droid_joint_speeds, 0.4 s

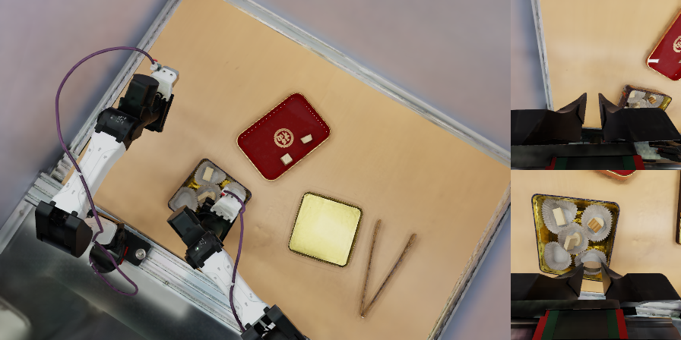R joints 72 114 86 -44 30 67, 185 89 81, 55 9 -83, 2 -99 -10, 37. L joints 7 84 72 -48 0 0, 337 348 170, 49 6 -87, 13 -99 0, 27. Camera 183 -42 1485, 12 8 -99, 52 -85 0

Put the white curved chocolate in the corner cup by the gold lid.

[0.05, 0.08, 0.09, -0.12, 0.03, 0.18, 0.68, 0.00, 0.00, 0.00, 0.00, 0.00, 0.00, 0.67]
